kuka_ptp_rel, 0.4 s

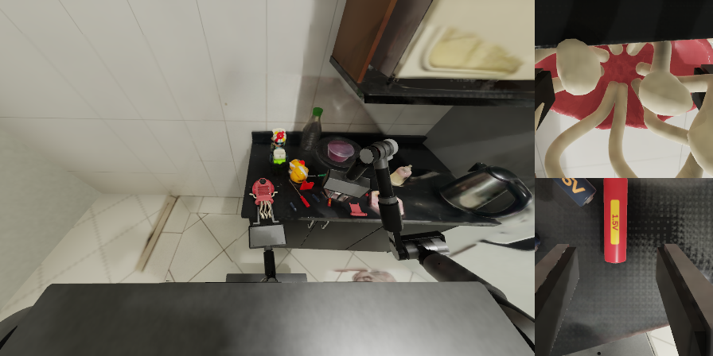R joints 132 -74 -106 -102 26 131 43, 510 -314 74, 12 -4 -99, -35 -94 0, 28. L joints -71 -107 150 -70 125 71 73, 471 8 24, 99 9 7, -9 100 0, 52. Torso joints 550. Base. Head 0 52. Camera 146 1 665, 63 -1 -78, 0 -100 0

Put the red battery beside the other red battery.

R: PTP_REL {A1 -1.64, A2 -0.78, A3 0.59, A4 8.93, A5 1.15, A6 -3.93, A7 -1.32}
R: GRIP(27.9)
L: GRIP(11.2)
SET_base({forward 0.0, left 0.0, turn_left 0.05})
